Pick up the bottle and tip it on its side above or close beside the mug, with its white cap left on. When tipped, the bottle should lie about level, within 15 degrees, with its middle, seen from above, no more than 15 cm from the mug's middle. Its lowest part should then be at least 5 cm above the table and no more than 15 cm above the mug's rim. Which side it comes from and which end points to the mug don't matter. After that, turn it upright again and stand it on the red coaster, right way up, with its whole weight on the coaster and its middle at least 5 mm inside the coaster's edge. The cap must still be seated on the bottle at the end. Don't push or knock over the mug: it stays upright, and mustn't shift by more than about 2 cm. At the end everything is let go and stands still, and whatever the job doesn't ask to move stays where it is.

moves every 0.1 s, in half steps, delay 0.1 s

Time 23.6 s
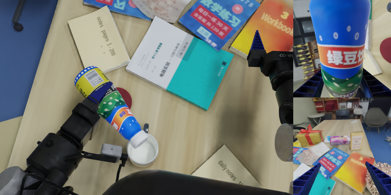C572 R574662345501525597600503498104e564659215 L478677314553528580477596482068e403643205

hold
hold
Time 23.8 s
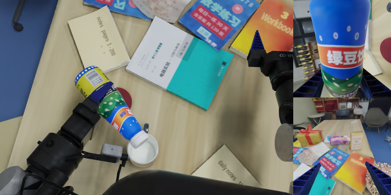C572 R574662345501525597600503498104e564659215 L478677314553528580477596482068e403643205

hold
L502500502495500495490
L501500504490500490490
L501500506483500485490
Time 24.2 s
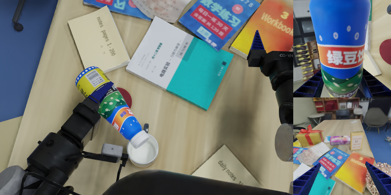C572 R574662345501525597600503498104e564659215 L478678314554529579480596478068e401643207

L501500508476498480490
L504502509471498475490
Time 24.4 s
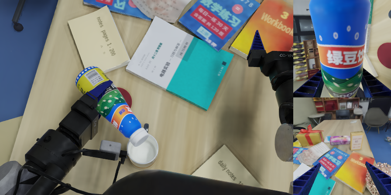C572 R574662345501525597600503498104e564659215 L478678315556532577488594469068e398642211

L506502509468498471490
L504504509468498469490
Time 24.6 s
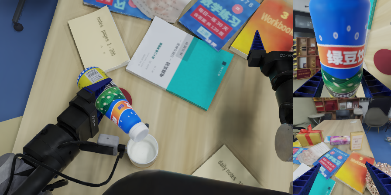C572 R574662345501525597600503498104e564659215 L479679316559535573499590457068e395640215

L502506512468500469490
L500510512468500471490e468470559
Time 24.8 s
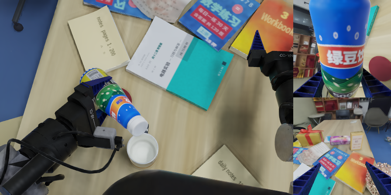C572 R574662345501525597600503498104e564659215 L479679316563536569510584446068e391637221

L500510512466498472490
L502514510466498472490
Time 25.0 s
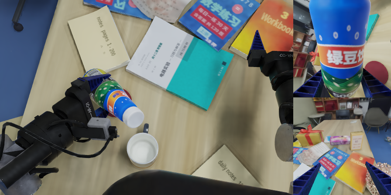C572 R574662345501525597600503498104e564659215 L480681317567538564520574436068e388634227

L502512512468498471490
L502516512466498470490
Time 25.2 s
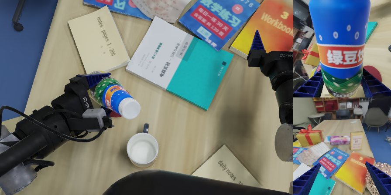C572 R574662345501525597600503498104e564659215 L480682318571537560528563428068e386631232

L501518514466498470490
L501522514466498472490
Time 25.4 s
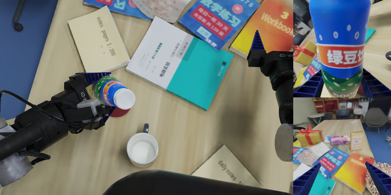C572 R574662345501525597600503498104e564659215 L481683319575536556536549420068e385628238

L500524512466500472490
L498528513469500473490
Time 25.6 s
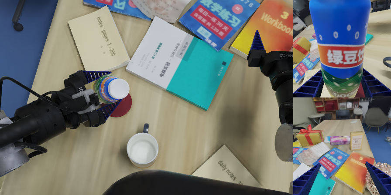C572 R574662345501525597600503498104e564659215 L481685320579534551541533415068e385625245

L496532513471498477490
L500538510474498478490
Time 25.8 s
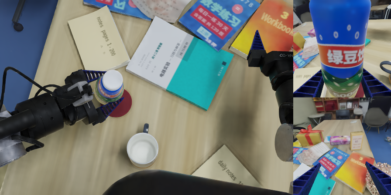C572 R574662345501525597600503498104e564659215 L481689321582531548544519412068e386623251

L498542513476498480490
L500546510483500487490
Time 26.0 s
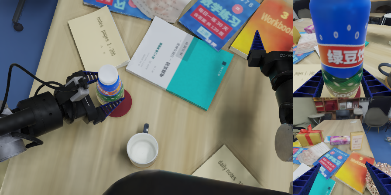C572 R574662345501525597600503498104e564659215 L481693322584529546546507411068e389624255

L499546508490500492490
L499540504493500495490
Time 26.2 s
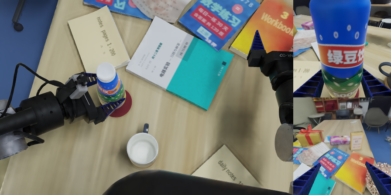C572 R574662345501525597600503498104e564659215 L482697323585528545546502411068e392626258

L496536503
L499524504498498498490
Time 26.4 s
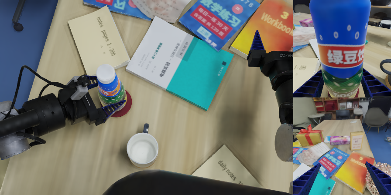C572 R574662345501525597600503498104e564659215 L481701323585528544546501411068e394629259

L500516502
L500508502
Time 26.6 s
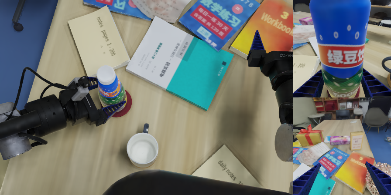C572 R574662345501525597600503498104e564659215 L482703323585528544546500411068e395630259

hold
hold
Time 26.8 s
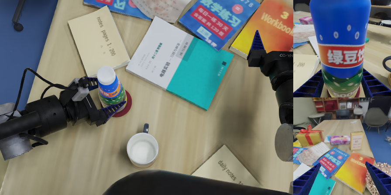C572 R574662345501525597600503498104e564659215 L481704323585528545546500411068e395630259

hold
hold
L500498502500500500537
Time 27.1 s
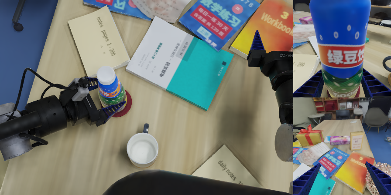C572 R574662345501525597600503498104e564659215 L481704323585528545547500411068e395630259

L500498500500500500537
L498500500500500500530
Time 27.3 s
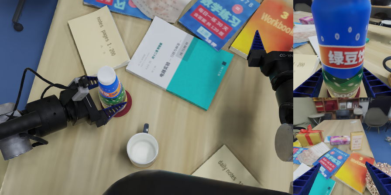C572 R574662345501525597600503498104e564659215 L482703323585528545546500411094e395630259

L498500500500500500509
hold
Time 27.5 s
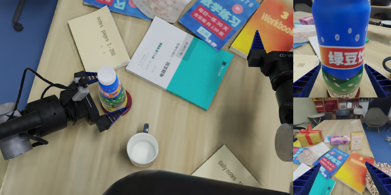C572 R574662345501525597600503498104e564659215 L482703323585528545546500411103e395630259

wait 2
L484494493
L471488485
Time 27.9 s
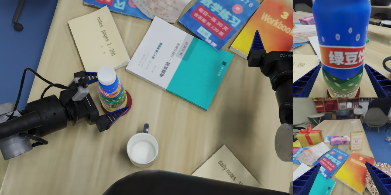C572 R574662345501525597600503498104e564659215 L480703323585528544546500411103e394629258

L455482476
L448474471
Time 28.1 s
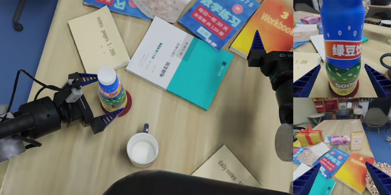C572 R574662345501525597600503498104e564659215 L476701320585528544546500411103e391626256

L444476472
L450476472
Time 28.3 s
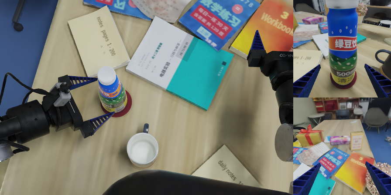C572 R574662345501525597600503498104e564659215 L470699317585528544546500411103e387623254

L460482479
L471484485
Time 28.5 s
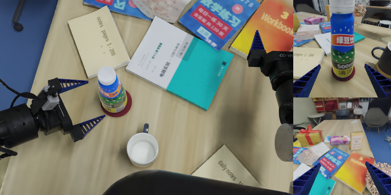C572 R574662345501525597600503498104e564659215 L465697315585528544546500411103e385620252

L486490492
L498496498
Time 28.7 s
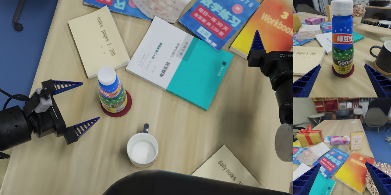C572 R574662345501525597600503498104e564659215 L463696314585528544546500411103e384618252

hold
hold
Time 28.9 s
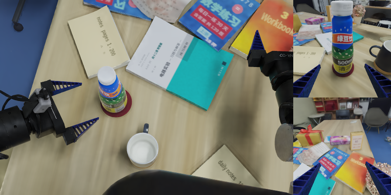C572 R574662345501525597600503498104e564659215 L463696314585528544546500411103e384618252

hold
hold
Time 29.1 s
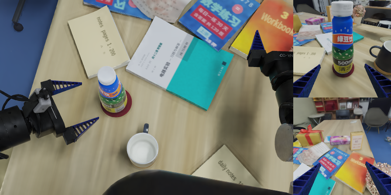C572 R574662345501525597600503498104e564659215 L463696314585528545546500411103e384618251

hold
hold
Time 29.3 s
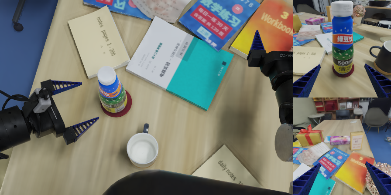C572 R574662345501525597600503498104e564659215 L463696314585528545546500411103e384618251

hold
hold
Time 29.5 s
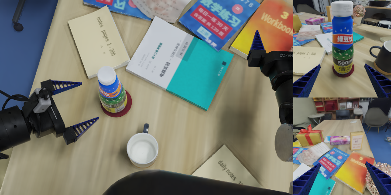C572 R574662345501525597600503498104e564659215 L463696314585528545546500411103e384618251

hold
hold
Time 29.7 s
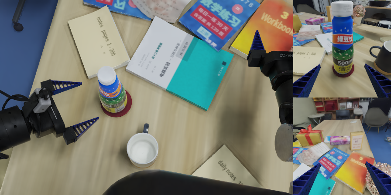C572 R574662345501525597600503498104e564659215 L463695314585528545546500411103e384618251

hold
hold
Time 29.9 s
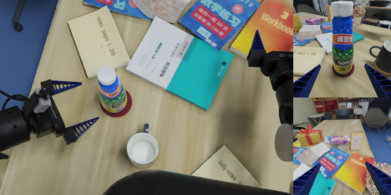C572 R574662345501525597600503498104e564659215 L463695314585528545546500411103e384618251

done
